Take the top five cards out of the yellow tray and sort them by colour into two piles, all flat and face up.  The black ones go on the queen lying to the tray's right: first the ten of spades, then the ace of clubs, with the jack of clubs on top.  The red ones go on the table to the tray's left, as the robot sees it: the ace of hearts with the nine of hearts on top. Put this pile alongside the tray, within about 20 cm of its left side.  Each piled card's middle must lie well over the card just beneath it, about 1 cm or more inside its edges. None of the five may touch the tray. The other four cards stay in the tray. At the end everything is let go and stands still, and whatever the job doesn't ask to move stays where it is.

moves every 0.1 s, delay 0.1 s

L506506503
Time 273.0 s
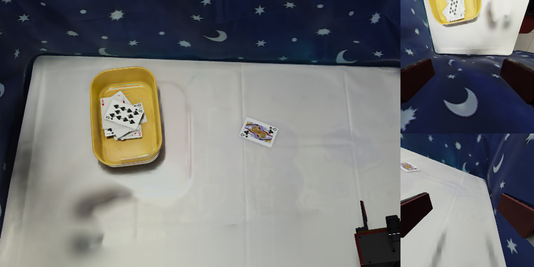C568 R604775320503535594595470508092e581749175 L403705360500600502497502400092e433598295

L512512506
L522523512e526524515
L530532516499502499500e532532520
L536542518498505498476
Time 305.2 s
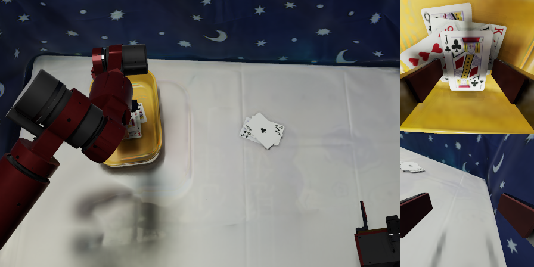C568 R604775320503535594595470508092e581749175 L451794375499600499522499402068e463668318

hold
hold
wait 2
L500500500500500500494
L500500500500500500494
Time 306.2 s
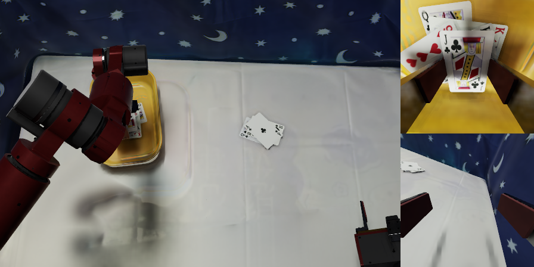C568 R604775320503535594595470508092e581749175 L451795375499600499522499402056e463668318

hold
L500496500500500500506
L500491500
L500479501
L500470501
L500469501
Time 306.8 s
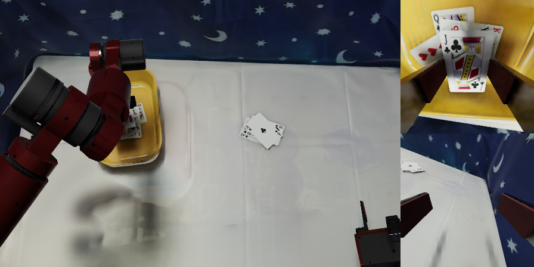C568 R604775320503535594595470508092e581749175 L450787376499600500523500403053e463664317

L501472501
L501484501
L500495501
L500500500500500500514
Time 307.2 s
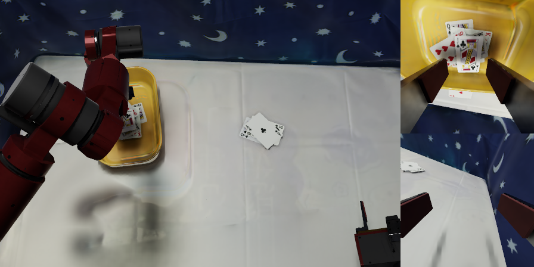C568 R604775320503535594595470508092e581749175 L450779376499600500523500403052e464658315

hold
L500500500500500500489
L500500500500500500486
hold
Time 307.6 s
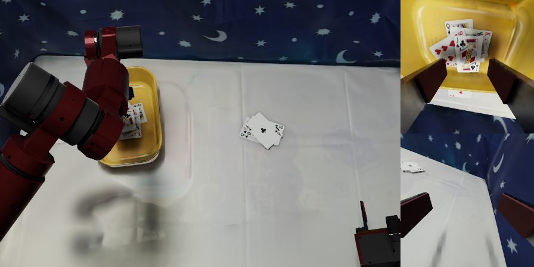C568 R604775320503535594595470508092e581749175 L450779376499600500523500403055e464658315

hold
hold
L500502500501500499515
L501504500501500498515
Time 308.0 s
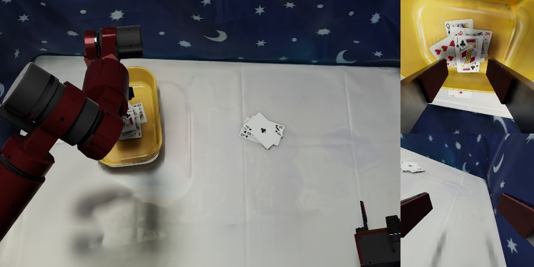C568 R604775320503535594595470508092e581749175 L451780375499600500523500403064e463658316

L501507501502500497500
L501511502503501496500
L502518501503500496500
L502524501503500497500
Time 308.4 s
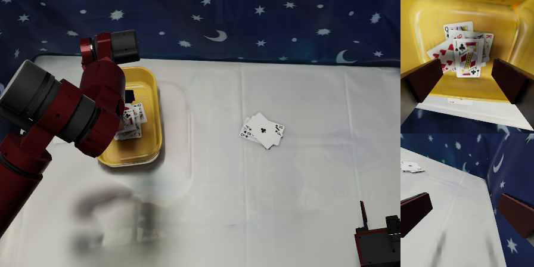C568 R604775320503535594595470508092e581749175 L452784376504600503521502402068e462658317

L501523500
L500520499500500499500
L500514499
L500510499
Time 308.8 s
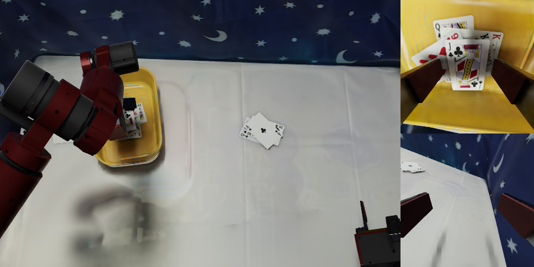C568 R604775320503535594595470508092e581749175 L452793376506600505521503402068e461663319

L500506500
L500504500
hold
hold
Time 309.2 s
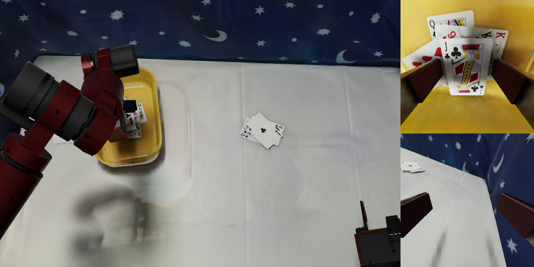C568 R604775320503535594595470508092e581749175 L452795376506600505521503402068e460665320

hold
hold
L499500500500500500484
L500500500500500500484
L500500500500500500495
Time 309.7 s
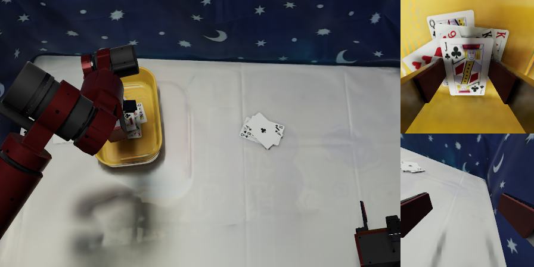C568 R604775320503535594595470508092e581749175 L452795376506600505521503402056e460665320

hold
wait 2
L500495500500500500506
L500491500
L500479500
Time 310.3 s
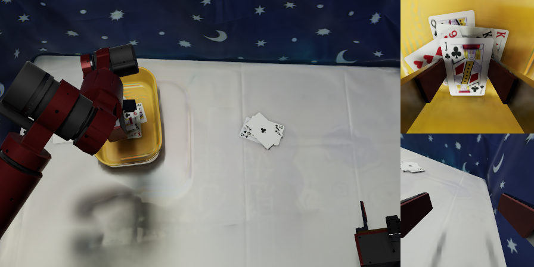C568 R604775320503535594595470508092e581749175 L452793376506600505522504402056e460662319

L500470500
L501469502
L500471502
L500484501
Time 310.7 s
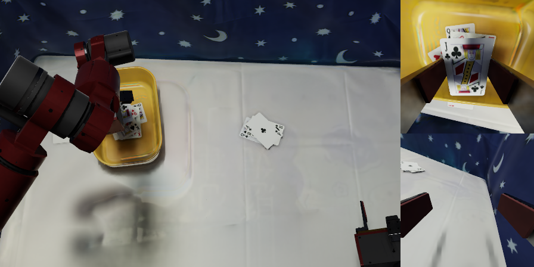C568 R604775320503535594595470508092e581749175 L452782376507600505522504403056e461656317

L500495500
hold
hold
hold
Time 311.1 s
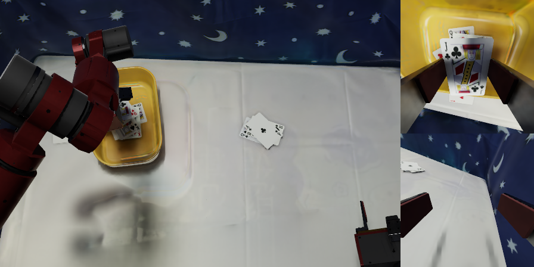C568 R604775320503535594595470508092e581749175 L451780376506600505522504403056e462654316

hold
L509498500
L517496500
L532494499501503497500
L545493498502506496500
L554492498504513494500
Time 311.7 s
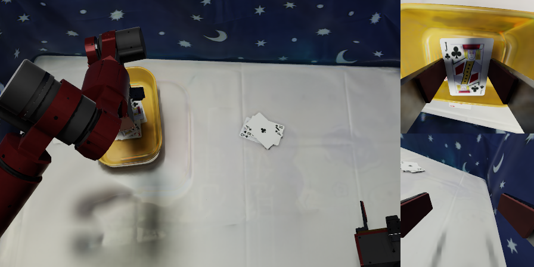C568 R604775320503535594595470508092e581749175 L462778376509599506519504402056e464653313

L558493498505520492500
L557495498507525492500
L555497498508528492500
L554499498509528493500
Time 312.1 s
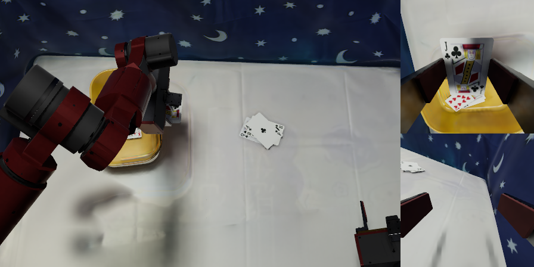C568 R604775320503535594595470508092e581749175 L489775374524597509481513403056e467652310

L554500498510528494500
L554503497511527496500
L556505497511526497500
L558510496508522499500
